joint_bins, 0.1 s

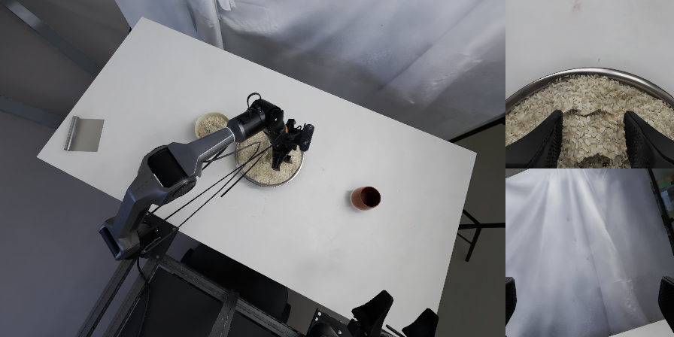R joints 0 1 -1 9 -14 9, 172 -309 321, 93 -4 35, 8 -94 -32, 100. L joints -24 138 -114 -27 64 66, 434 -6 81, 3 -44 -90, -99 -12 3, 39. Camera 168 -2 786, 24 12 -96, 44 -90 0

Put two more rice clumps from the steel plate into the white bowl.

128 128 128 128 128 128 255 133 114 153 128 114 119 86
